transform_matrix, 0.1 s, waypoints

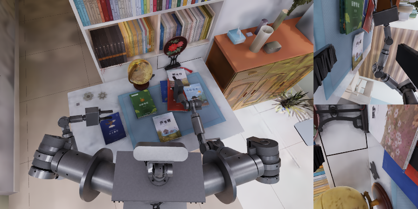R 730 -132 96, 90 24 -37, -37 -1 -93, 95. L 398 334 159, 30 -91 -28, 19 -23 95, 68. Camera -146 24 1358, 47 -1 -88, 1 -100 2
right matrix: 0.226 -0.375 0.899 0.730 -0.971 -0.013 0.238 -0.132 -0.078 -0.927 -0.367 0.096; gripper: 0.095
left matrix: 0.935 0.191 0.299 0.398 0.339 -0.234 -0.911 0.334 -0.104 0.953 -0.284 0.159; gripper: 0.068

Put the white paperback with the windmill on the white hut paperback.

right matrix: 0.224 -0.382 0.897 0.732 -0.972 -0.020 0.234 -0.132 -0.071 -0.924 -0.375 0.093; gripper: 0.079
left matrix: 0.934 0.194 0.299 0.397 0.340 -0.234 -0.911 0.335 -0.107 0.953 -0.284 0.159
